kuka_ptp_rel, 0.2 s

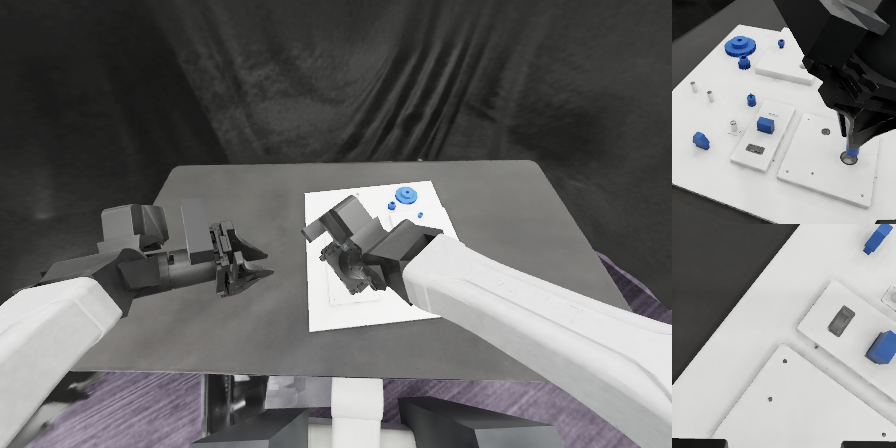R joints 39 108 80 -35 0 0, 328 13 62, 36 28 -89, 62 -78 0, 13. L joints 11 89 61 -35 61 61, 344 182 130, 37 -82 -43, -91 -41 0, 35. Camera 157 37 547, 54 1 -84, -4 -100 -4

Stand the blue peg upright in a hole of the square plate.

R: PTP_REL {A1 -0.18, A2 1.74, A3 0.40, A4 -0.37, A5 -0.27, A6 -0.07}
R: GRIP(0.0)
L: GRIP(35.0)
